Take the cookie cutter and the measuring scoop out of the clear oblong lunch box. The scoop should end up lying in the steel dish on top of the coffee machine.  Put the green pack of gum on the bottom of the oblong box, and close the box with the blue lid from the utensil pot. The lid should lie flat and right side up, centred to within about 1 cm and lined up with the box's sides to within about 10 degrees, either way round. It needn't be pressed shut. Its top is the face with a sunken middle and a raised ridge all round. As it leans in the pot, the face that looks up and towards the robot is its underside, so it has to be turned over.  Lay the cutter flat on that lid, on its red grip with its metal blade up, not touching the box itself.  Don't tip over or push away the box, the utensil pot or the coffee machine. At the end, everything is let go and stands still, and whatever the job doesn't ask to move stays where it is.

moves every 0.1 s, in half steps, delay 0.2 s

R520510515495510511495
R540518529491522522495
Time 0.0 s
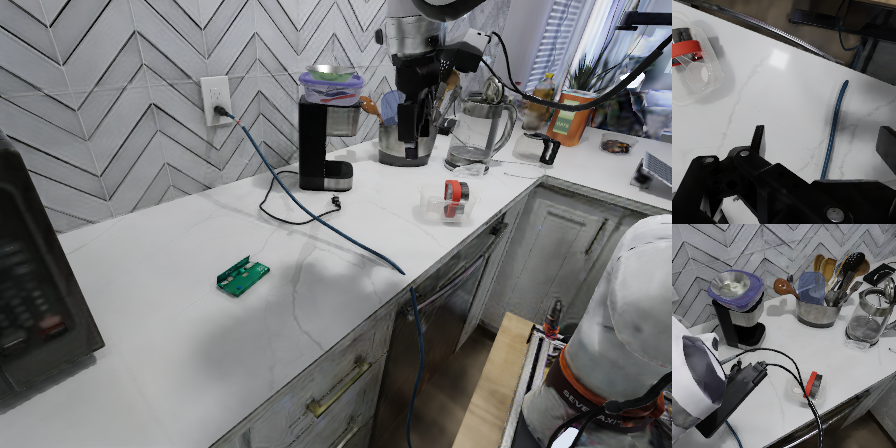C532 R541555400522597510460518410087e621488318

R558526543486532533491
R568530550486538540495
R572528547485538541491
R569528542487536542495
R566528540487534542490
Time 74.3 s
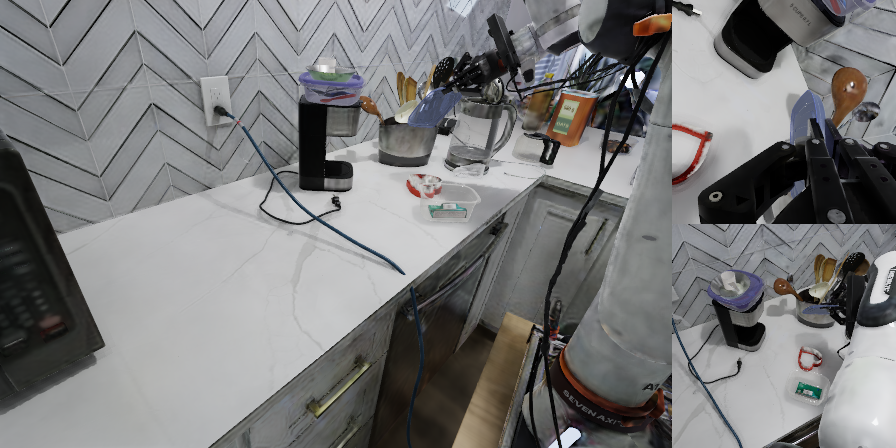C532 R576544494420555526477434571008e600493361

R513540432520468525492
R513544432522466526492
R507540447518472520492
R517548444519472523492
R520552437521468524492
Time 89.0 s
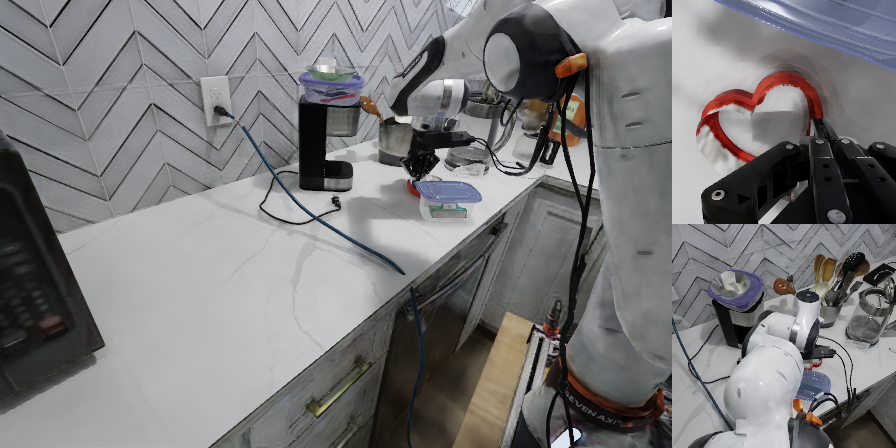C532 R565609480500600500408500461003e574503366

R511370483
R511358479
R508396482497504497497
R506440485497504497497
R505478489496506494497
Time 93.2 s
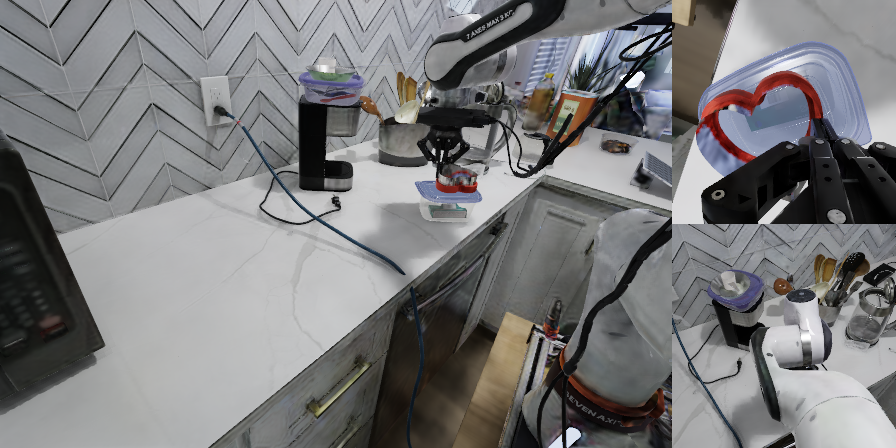C532 R571589452506600496407507535003e608488346

R486514498503498508521
R486512498503498508521
R487512499503498508519
R489512495502500505509
R490508494
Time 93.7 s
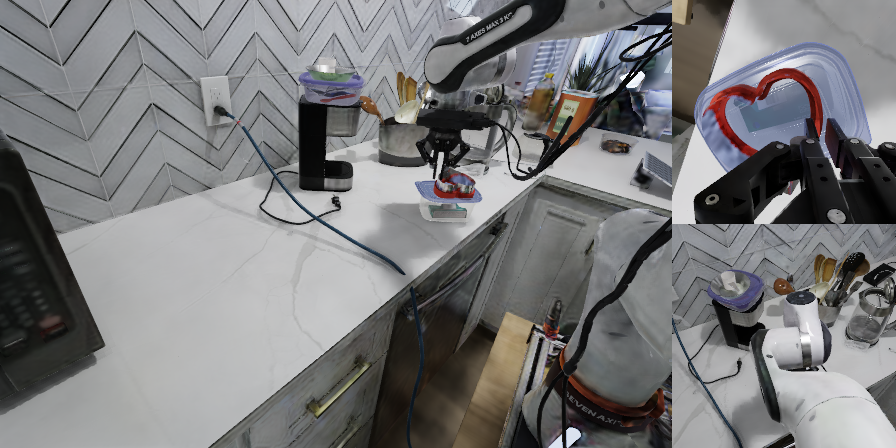C532 R571590452506600497406506535019e608488346

R492502494
R493498495
R497496497
R499496497
hold
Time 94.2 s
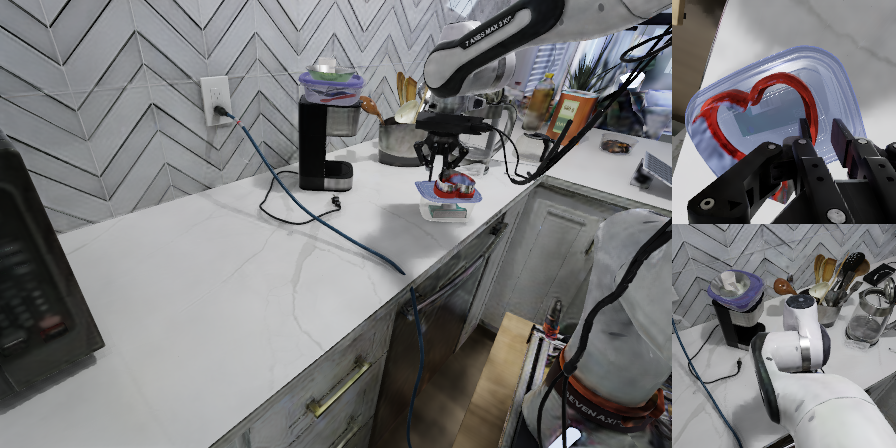C532 R570591452504600497406505535023e608488346

hold
hold
hold
hold
hold
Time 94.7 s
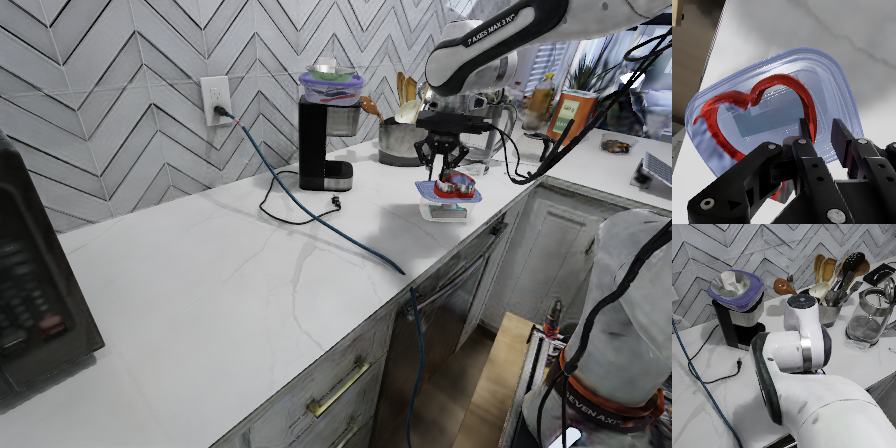C532 R569591451503600498406504535023e609487346

R502476501
R502452501
R505426493500500500510
R511408485499500497510
R519394465499500497534
R526390448497500497527
R529388434499502497540
R532390429499502497540
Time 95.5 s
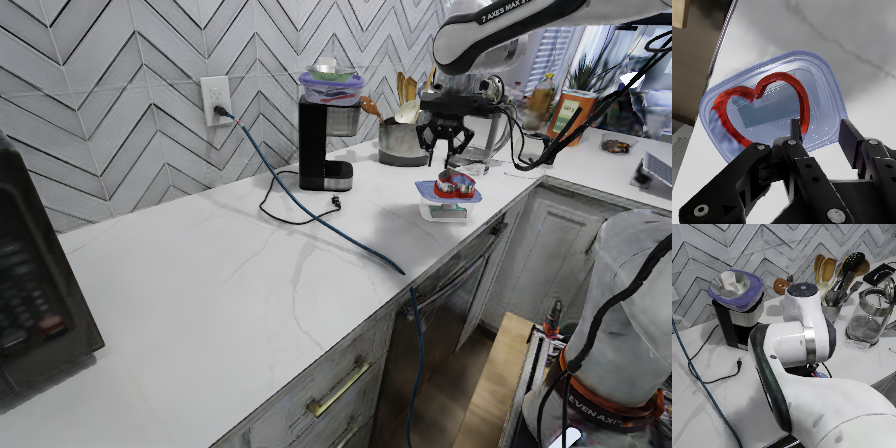C532 R569579449502600498406502534040e616487343

R528422447499502497533
R523454466499502497524
R518484483498502495515
R514502493497502492506
R510508496498500490500
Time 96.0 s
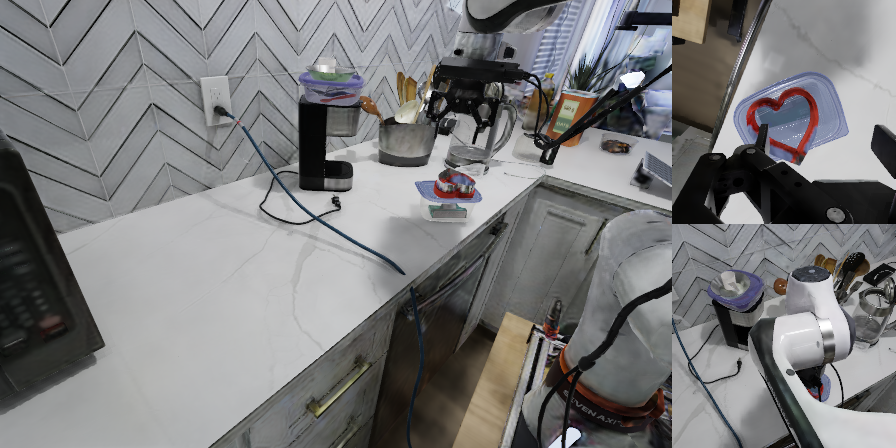C532 R572563440499600498406500534085e629489335

R510508496498500490500
R507504499499500493500
R504502502
hold
hold
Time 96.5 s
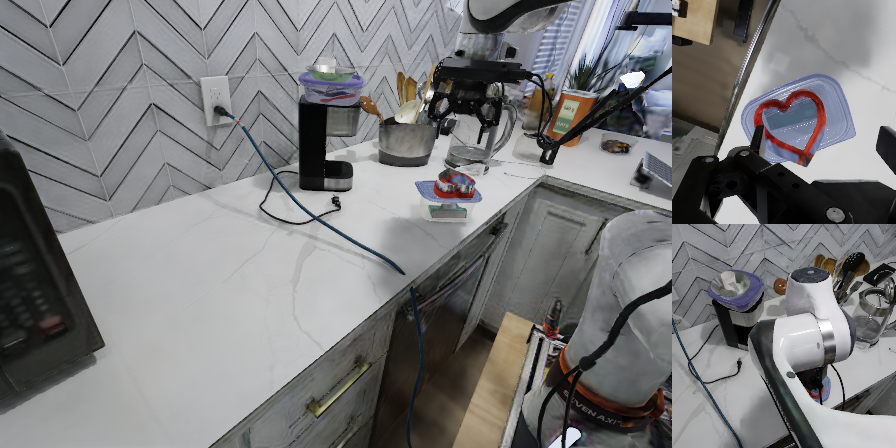C532 R573564439502600498406503534087e630489335

R499496502
R499496502
R499496502
R499496502
hold
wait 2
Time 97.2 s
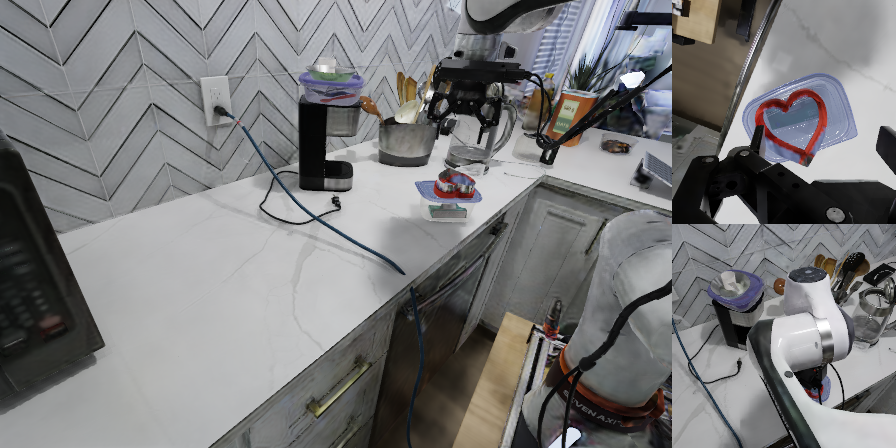C532 R573563439503600498406503534087e629489335

hold
hold
hold
hold
hold
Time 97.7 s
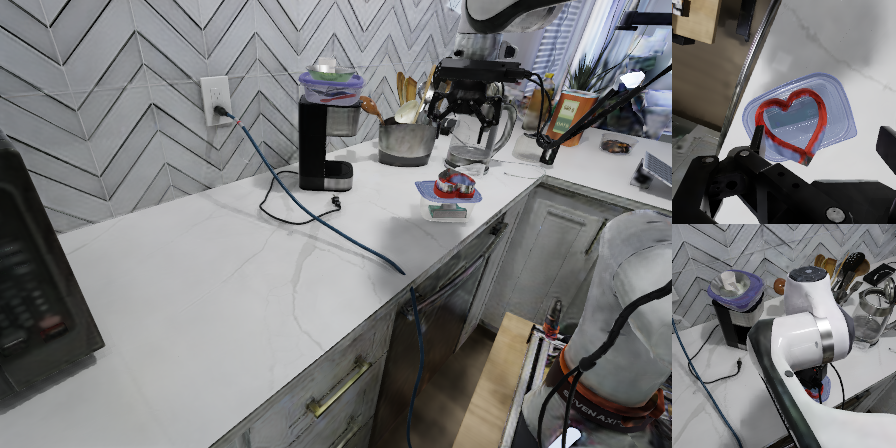C532 R573563439503600498406503534087e629489335

hold
hold
hold
hold
hold
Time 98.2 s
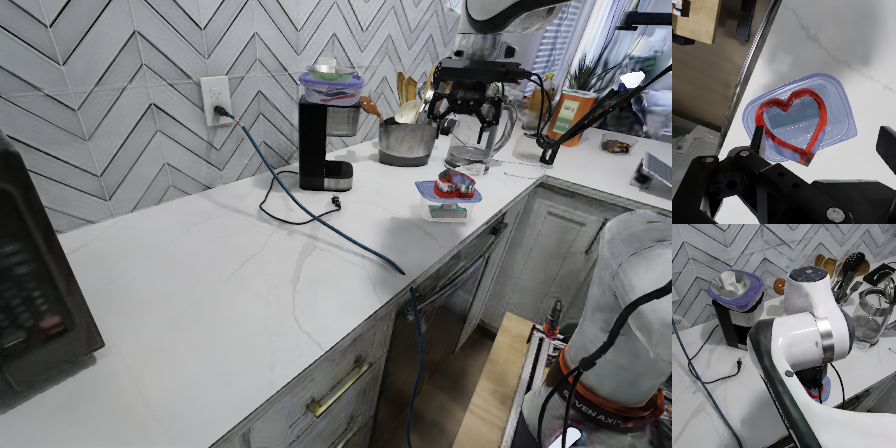C532 R573563439503600497406503534087e629489335

hold
hold
hold
hold
hold
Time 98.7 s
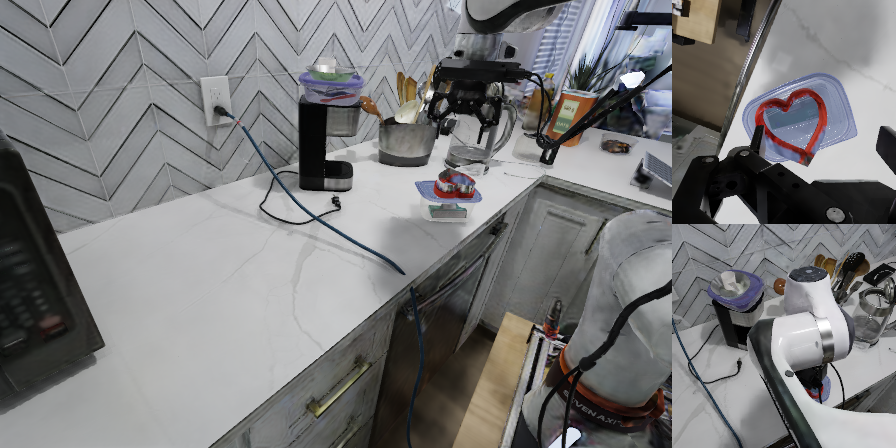C532 R573563439503600497406503534087e629489335

done
